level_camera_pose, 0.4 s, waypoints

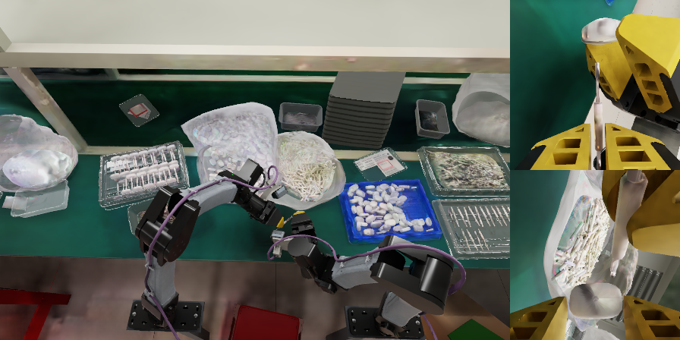R 135 875 387, -5 30 95, -27 -92 27, 33. L 69 870 370, 76 56 -34, 37 -80 -48, 5. Camera 965, -1 84 54, 100 1 0
R534719347495530595473408527033 L517717342576556466537420452005

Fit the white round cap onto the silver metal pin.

R531717348491528595476406526000 L517718343576556466538421452000
